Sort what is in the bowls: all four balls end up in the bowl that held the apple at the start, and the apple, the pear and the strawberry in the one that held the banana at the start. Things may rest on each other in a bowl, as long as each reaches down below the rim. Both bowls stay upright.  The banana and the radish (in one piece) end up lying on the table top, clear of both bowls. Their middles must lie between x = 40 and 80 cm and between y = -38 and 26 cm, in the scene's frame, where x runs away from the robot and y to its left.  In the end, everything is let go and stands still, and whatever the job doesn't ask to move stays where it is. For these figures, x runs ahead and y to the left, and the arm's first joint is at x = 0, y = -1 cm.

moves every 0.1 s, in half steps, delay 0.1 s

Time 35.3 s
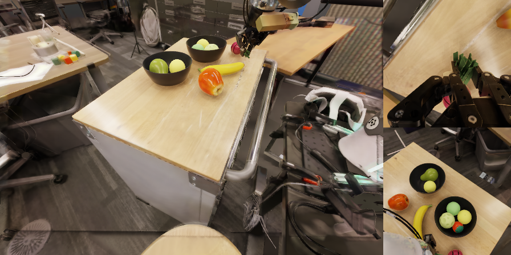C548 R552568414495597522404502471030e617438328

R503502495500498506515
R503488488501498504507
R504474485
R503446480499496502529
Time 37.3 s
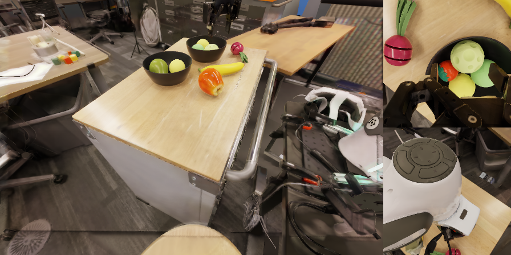C548 R522552415498600503413500450074e601443332

R469506494493492496500
R470506494491494496500
R473506493491494496500
R477504494493494496500
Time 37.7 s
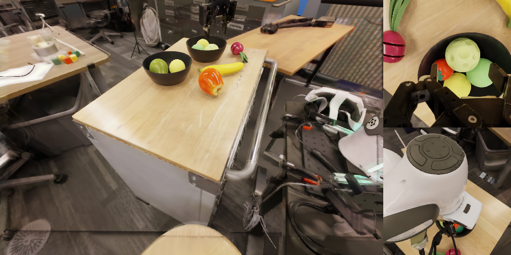C548 R519553415499600502414500448074e598444333

R483502493495496497500
R486500492494496498500
R490498491494498498500
R490496489494498498500
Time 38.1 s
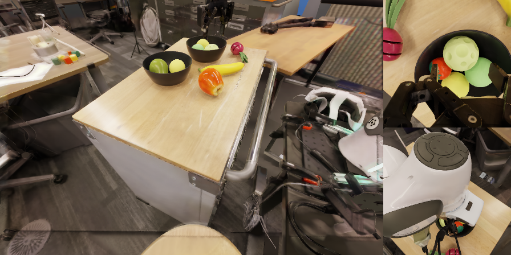C548 R518553416499600502415500448074e596445334

R490496489494498498500
R491496494
R493500496
hold
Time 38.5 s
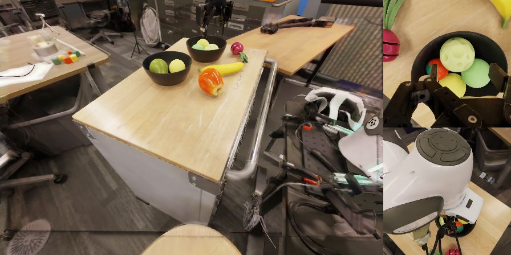C548 R517553414500600499415499447074e596445334

hold
hold
hold
hold
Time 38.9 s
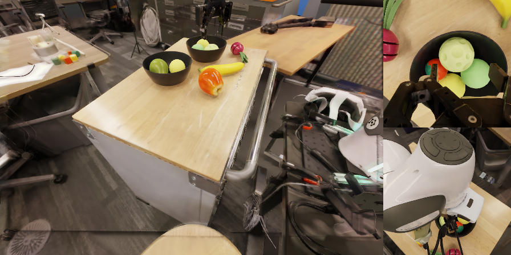C548 R516553415500600499415500447074e595446335

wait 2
R502524499500494500500
R504550501500488500500
R506570502500488500500
R503582503502492501500
R501576504
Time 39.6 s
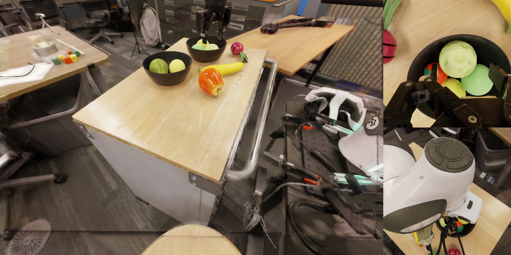C548 R517560414501600497418500443074e593447336

R499566504
R499542504
R499522504505500503500
R499508504505500505460
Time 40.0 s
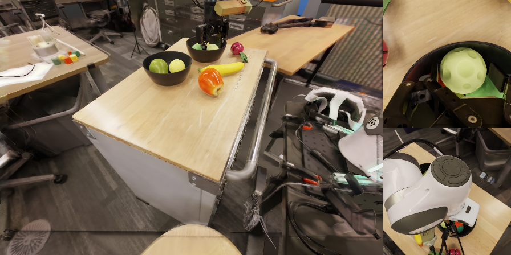C548 R517568414502600497418500442074e590450337

R499502502505500505460
R500500500503500505460
R502500501503500503460
R503500497503500503460
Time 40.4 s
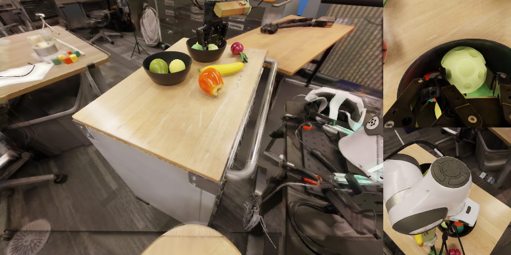C548 R517568415501600498418500442054e590450337

R503498497501500502460
R505484495501500502460
R503472495
R503448497
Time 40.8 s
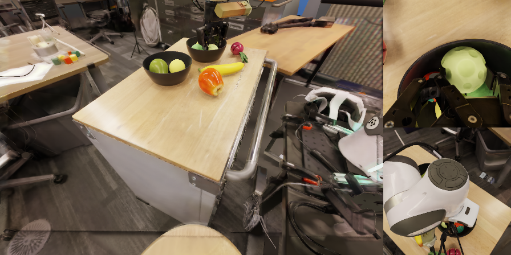C548 R517567415500600499418499442054e591449337

R503426497
R502398494
R501378490
R491368485500500494490
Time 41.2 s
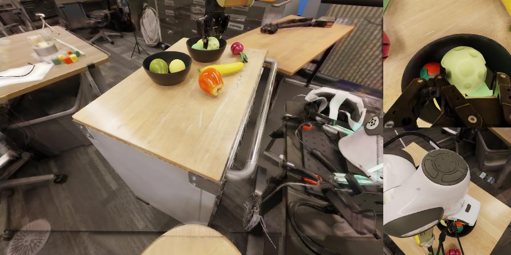C548 R516557414497600499419497442054e595446335

R483368479500502492490
R486408482500504492490
R492446490501504490490
R501480498503504490490
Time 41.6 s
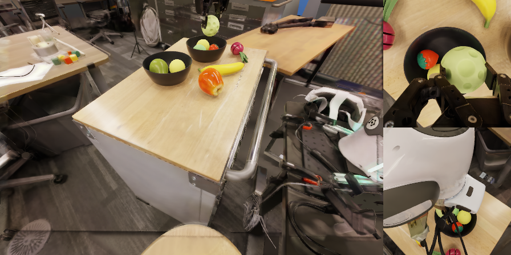C548 R513541411495600498420495441054e600443332

R505496503503504488490
R505498505503504488490
R505498503501504490490
R501496504500504492490
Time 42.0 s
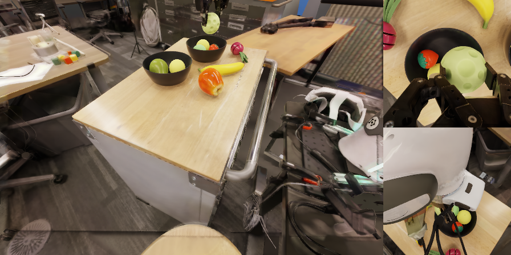C548 R514541411498600499419497441054e600443332

R498496508502504494490
R498498508
R498500506
R501500504
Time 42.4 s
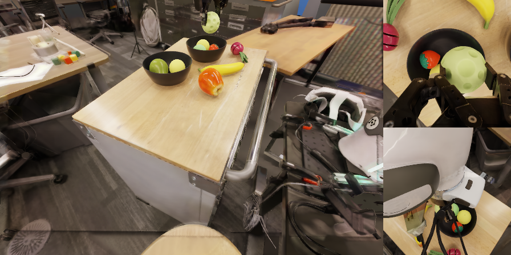C548 R513540411500600499418500443054e599444332

hold
hold
hold
hold
